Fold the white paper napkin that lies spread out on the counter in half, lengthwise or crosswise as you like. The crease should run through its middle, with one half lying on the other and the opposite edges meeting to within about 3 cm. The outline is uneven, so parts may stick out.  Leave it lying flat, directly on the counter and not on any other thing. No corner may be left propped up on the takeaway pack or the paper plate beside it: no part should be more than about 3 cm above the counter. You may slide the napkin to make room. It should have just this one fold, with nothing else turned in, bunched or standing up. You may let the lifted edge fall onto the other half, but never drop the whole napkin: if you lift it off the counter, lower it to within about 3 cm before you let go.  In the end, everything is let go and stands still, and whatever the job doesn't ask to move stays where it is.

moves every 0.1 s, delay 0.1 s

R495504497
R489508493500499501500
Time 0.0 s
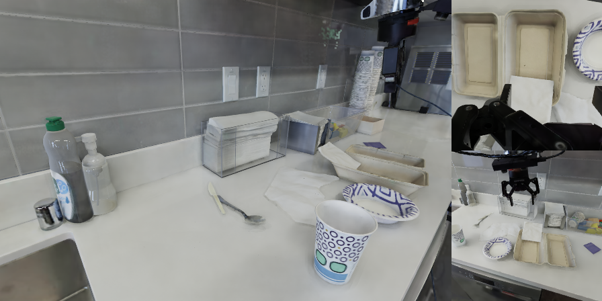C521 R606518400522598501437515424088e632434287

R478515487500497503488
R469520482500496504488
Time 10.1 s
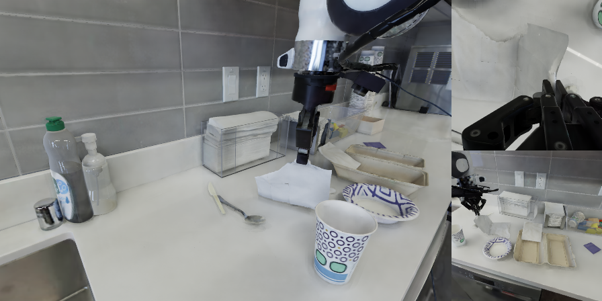C521 R541549362500600501457501410008e622435288

R498502501
hold
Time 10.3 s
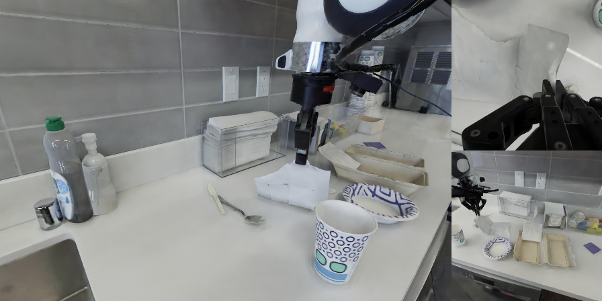C521 R540550363501600500457501410008e622435289

hold
hold
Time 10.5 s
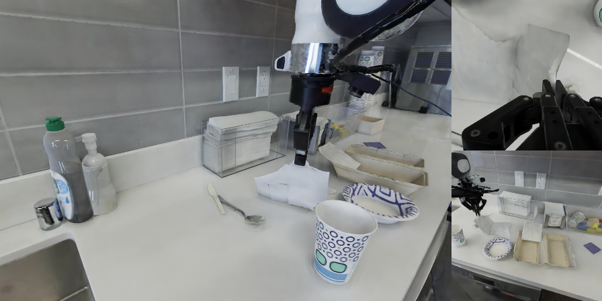C521 R540550363501600500457501410008e621435289

hold
hold
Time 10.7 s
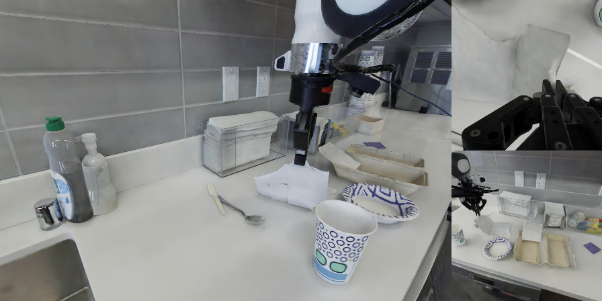C521 R540550363501600500457501410008e621435289

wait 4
R502499502496500502492
R504499505493500504492
R506498511486500507492
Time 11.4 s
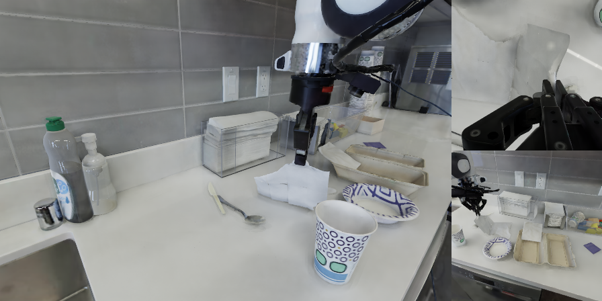C521 R541550363500600498457498410008e621435289

R507498517481501510492
R507500522477501511492
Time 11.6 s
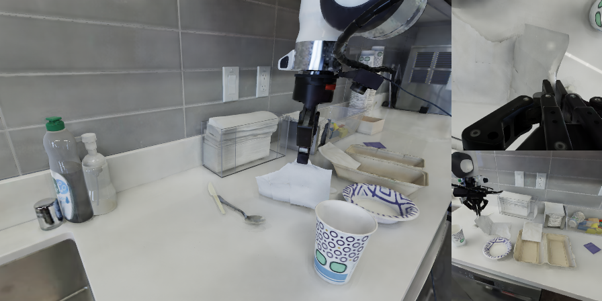C521 R543549364495599490457489410008e621435291

R506502526476500512492
R504505528476500511492
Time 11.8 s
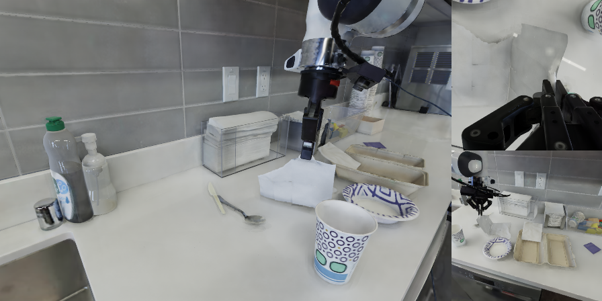C521 R545548367489597478458475413008e620436294

R503507530476500511492
R503510532476500511492
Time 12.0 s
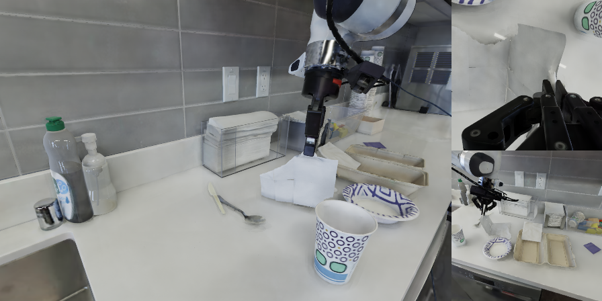C521 R547548370484593466460462416008e618437300

R503511534476500511492
R504515537478500511492
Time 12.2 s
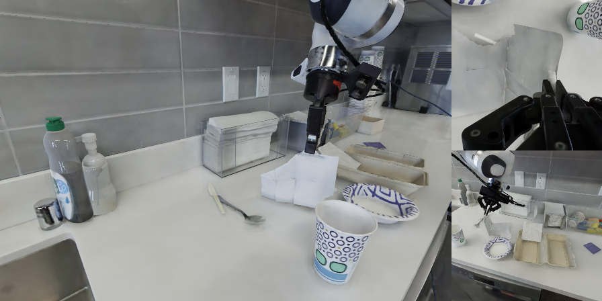C521 R549548373479587455463450422008e615440307

R505518540479500510492
R506524542487500506492
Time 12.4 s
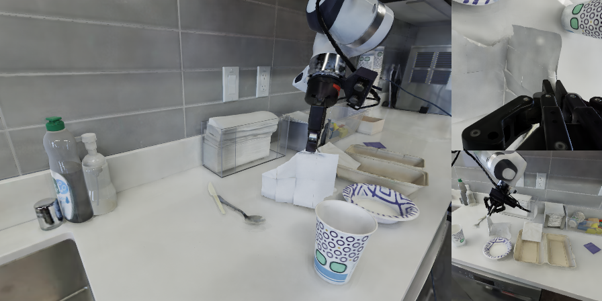C521 R551549378474580446466440428008e612444315

R507529543494500502492
R506532540505500497492
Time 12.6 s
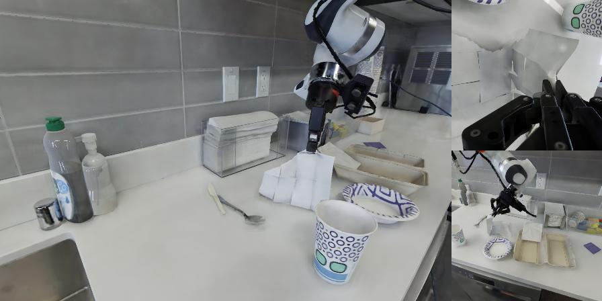C521 R554553384472577442467436431008e610448322

R505532536513501493492
R506531532519501490492
